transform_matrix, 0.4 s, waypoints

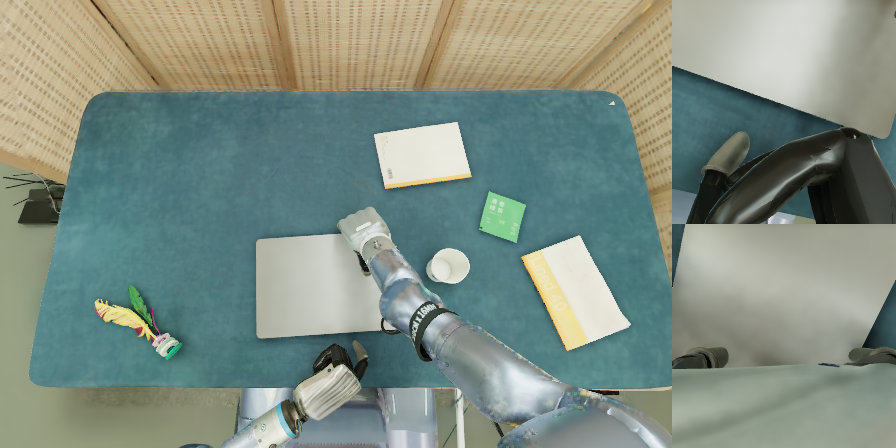R 455 -24 30, -43 10 -90, 83 43 -35, 95, tips -15 74 132, -26 160 142, -33 74 91, -46 78 77, -59 77 63. L 255 12 40, 38 -14 -91, 39 -87 30, 60, tips 7 95 118, 20 145 134, 34 86 85, 42 90 62, 55 91 47. Camera 344 14 721, 25 1 -97, 2 -100 -1
right matrix: -0.345 0.834 -0.430 0.455 0.899 0.425 0.104 -0.024 0.270 -0.351 -0.897 0.030; gripper: 0.095; thumb: -0.015 0.074 0.132; index: -0.026 0.160 0.142; middle: -0.033 0.074 0.091; ring: -0.046 0.078 0.077; little: -0.059 0.077 0.063
left matrix: 0.840 0.386 0.382 0.255 0.466 -0.874 -0.141 0.012 0.279 0.296 -0.913 0.040; gripper: 0.060; thumb: 0.007 0.095 0.118; index: 0.020 0.145 0.134; middle: 0.034 0.086 0.085; ring: 0.042 0.090 0.062; little: 0.055 0.091 0.047

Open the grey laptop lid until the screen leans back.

right matrix: -0.340 0.831 -0.440 0.431 0.900 0.424 0.105 -0.031 0.274 -0.360 -0.892 0.026; gripper: 0.096; thumb: -0.014 0.074 0.132; index: -0.026 0.159 0.142
left matrix: 0.840 0.385 0.382 0.255 0.465 -0.874 -0.142 0.012 0.279 0.297 -0.913 0.040; gripper: 0.057; thumb: 0.007 0.094 0.118
